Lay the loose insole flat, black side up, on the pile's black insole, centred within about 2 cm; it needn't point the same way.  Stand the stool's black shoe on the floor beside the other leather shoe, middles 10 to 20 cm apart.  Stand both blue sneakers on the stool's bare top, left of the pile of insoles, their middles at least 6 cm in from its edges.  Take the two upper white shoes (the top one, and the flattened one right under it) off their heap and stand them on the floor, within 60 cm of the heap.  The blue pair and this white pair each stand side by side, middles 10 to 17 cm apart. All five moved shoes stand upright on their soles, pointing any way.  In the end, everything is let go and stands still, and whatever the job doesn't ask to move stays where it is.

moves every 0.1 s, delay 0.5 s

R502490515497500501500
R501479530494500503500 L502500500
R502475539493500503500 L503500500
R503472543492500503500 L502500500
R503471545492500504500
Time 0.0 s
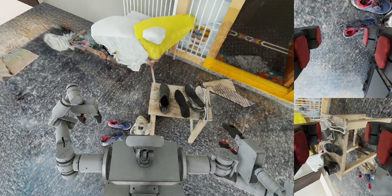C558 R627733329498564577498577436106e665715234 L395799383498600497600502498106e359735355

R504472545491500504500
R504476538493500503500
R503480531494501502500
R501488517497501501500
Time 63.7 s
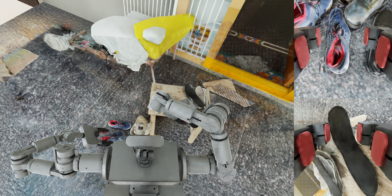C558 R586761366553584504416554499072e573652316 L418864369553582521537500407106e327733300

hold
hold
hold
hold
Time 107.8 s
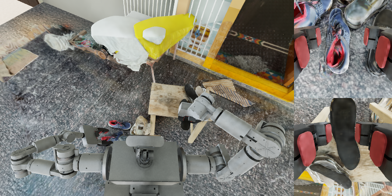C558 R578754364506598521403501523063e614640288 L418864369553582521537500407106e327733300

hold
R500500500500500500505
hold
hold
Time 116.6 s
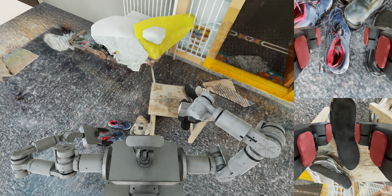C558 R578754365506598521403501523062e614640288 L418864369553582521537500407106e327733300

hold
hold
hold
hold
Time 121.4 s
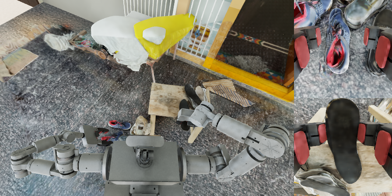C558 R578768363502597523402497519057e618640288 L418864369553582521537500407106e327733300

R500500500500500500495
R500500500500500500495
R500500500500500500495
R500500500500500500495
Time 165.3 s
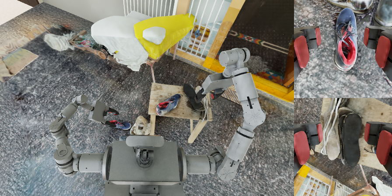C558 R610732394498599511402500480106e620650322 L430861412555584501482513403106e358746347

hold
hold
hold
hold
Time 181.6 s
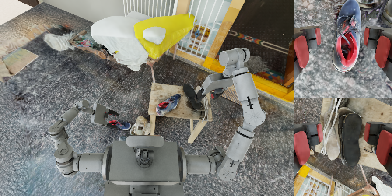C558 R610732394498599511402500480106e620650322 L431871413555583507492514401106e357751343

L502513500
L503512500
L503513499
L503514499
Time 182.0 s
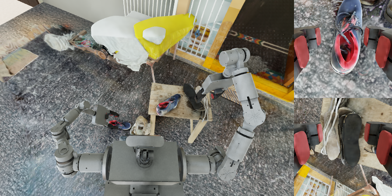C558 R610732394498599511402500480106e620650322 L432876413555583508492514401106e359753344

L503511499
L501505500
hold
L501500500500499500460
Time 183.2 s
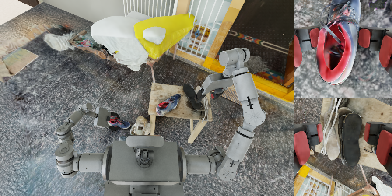C558 R610732394498599511402500480106e620650322 L433886412554584508492514401058e365758345

L499454502
L499450502500499500490
L504448504501497500490
L508449505501496500490
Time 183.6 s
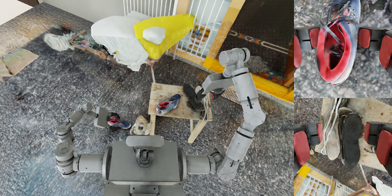C558 R610732394498599511402500480106e620650322 L433885412554584508492514401058e366758345

L513450509501495500490
L516452510500493500490
L519452511500492499490
L521453510501493499490
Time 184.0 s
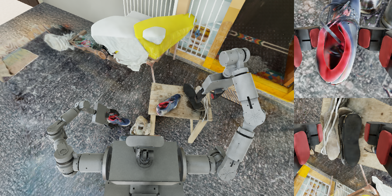C558 R610732394498599511402500480106e620650322 L434865412555583508494514401058e354748343

L519453511501493500490
L519452512501492500490
L520453511501492500490
L520453511501493500490
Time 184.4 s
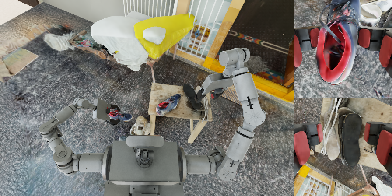C558 R610732394498599511402500480106e620650322 L441844415554583513503513401058e349738342

L520452511500493499490
L520452511500492499490
L521453510501492500490
L521453510501493500490
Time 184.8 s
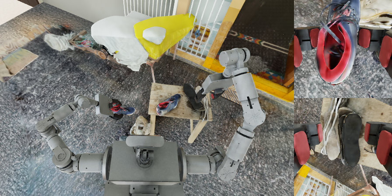C558 R610732394498599511402500480106e620650322 L449824419552583520515514402058e348730343

L520452511500493500490
L521452510500492500490
L521452510501492499490
L521452510501493499490
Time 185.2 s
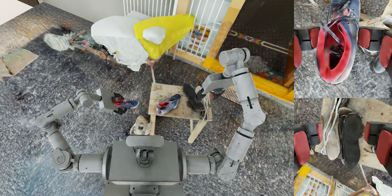C558 R610732394498599511402500480106e620650322 L458804423550582527527514405058e352720348

L521453510500493500490
L521453509500492500490
L522452509501492500490
L521452509501493500490
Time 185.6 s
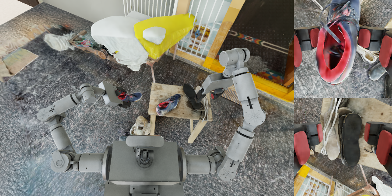C558 R610732394498599511402500480106e620650322 L467784427547582533538515409058e360708353

L522451509501493499490
L522454508500493499490
L518461507500494500490
L516467505500495500490
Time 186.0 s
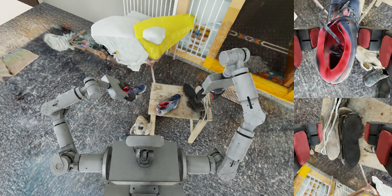C558 R610732394498599511402500480106e620650322 L476763432543581539549515414058e372695356

L508483503
L502495500
hold
hold
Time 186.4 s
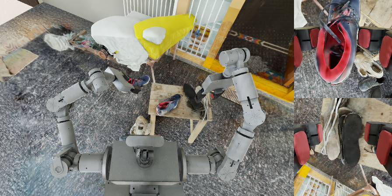C558 R610732394498599511402500480106e620650322 L485743436540580544558515420058e386683355

hold
hold
L507501499e507498500
L526507495498500501490e523494499
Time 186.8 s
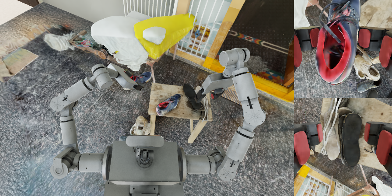C558 R610732394498599511402500480106e620650322 L488737436539580545561515422058e393678354

L547513491e542491497
L563518487498501501490e554491493
L569518487e562493488
L569516487500500500490e563496484
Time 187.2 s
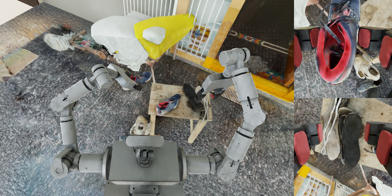C558 R610732394498599511402500480106e620650322 L488737436538580545561515422058e395677353

L562513489502499499490e557500482
L550510490e545503483
L531505494502500500490e530504488
L512503498e511501495
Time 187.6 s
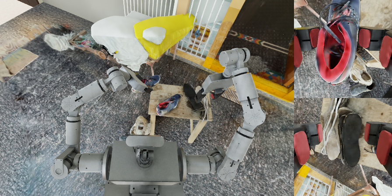C558 R610732394498599511402500480106e620650322 L509743432538582543560513422058e412675351

L502500500
hold
hold
hold
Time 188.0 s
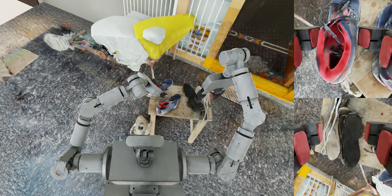C558 R610732394498599511402500480106e620650322 L532748427538581545561514422058e433674344

hold
hold
hold
L500508501e497502503
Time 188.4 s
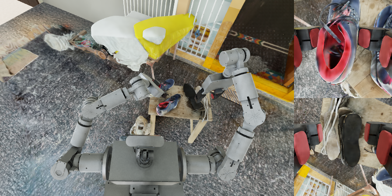C558 R610732394498599511402500480106e620650322 L534748427538581546561516422058e435675343

L500524501e491504508
L500526500e490505509
L501514499e495503505
L500502500
hold
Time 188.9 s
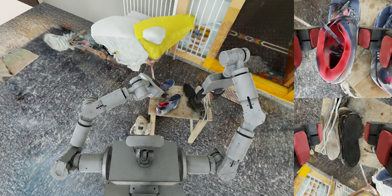C558 R610732394498599511402500480106e620650322 L534748427538580546561516422058e434675343

hold
hold
hold
hold
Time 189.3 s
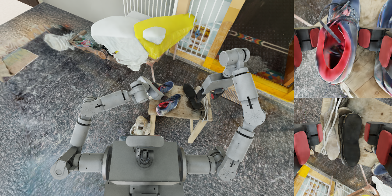C558 R610732394498599511402500480106e620650322 L534756427538581546561516422058e432676346

hold
hold
hold
hold
hold
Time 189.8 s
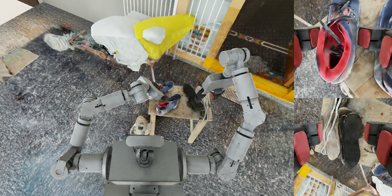C558 R610732394498599511402500480106e620650322 L534756427538580546561516422058e432676346

hold
hold
hold
hold
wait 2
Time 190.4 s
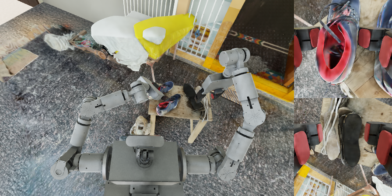C558 R610732394498599511402500480106e620650322 L534756427538581546561516422058e432676346

hold
hold
hold
hold
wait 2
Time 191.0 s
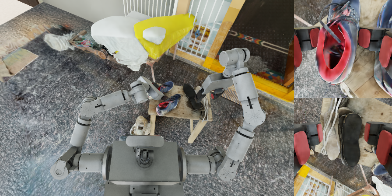C558 R610732394498599511402500480106e620650322 L534756427538581546561516422057e432676346

hold
hold
hold
hold
hold
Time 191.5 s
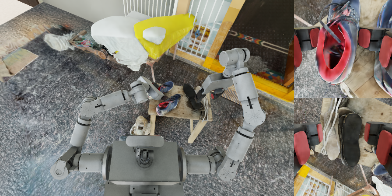C558 R610732394498599511402500480106e620650322 L534756427538581546561516422057e432676346

hold
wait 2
L500500500500500500540
L500500500500500500540
L500500500500500500540
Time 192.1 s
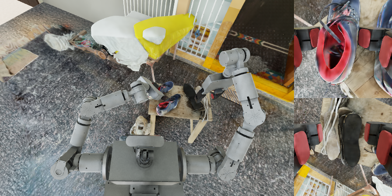C558 R610732394498599511402500480106e620650322 L534756427538580546561516422057e432676346

L500501500499500500516
L500500501500500500529
hold
hold
hold
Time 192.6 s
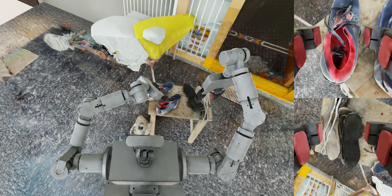C558 R610732394498599511402500480106e620650322 L534756427538580546561516422090e432676346

hold
L497482498
L494464495
L485458489
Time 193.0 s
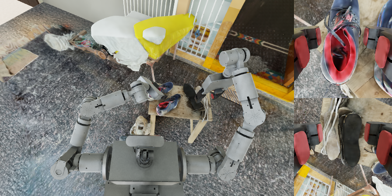C558 R610732394498599511402500480106e620650322 L534755427538580546561515422106e432676346

L477457484
L469463480
L464469477
L461469476
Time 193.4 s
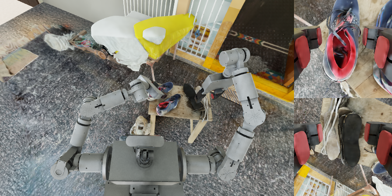C558 R610732394498599511402500480106e620650322 L533750427538580546561516423106e431674345

L461469476
L461470476
L461471476
L466475480
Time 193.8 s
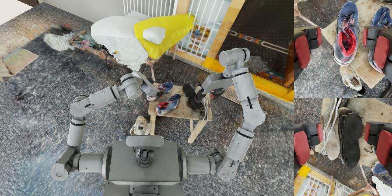C558 R610732394498599511402500480106e620650322 L522734420538580546561516422106e422666340

L472479483
L485489491
L497498498
hold
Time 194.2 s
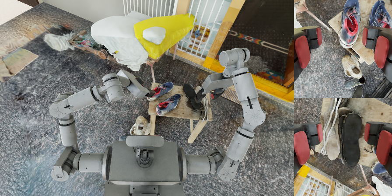C558 R610732394498599511402500480106e620650322 L507723411538580546561516423106e407658336

hold
hold
hold
hold
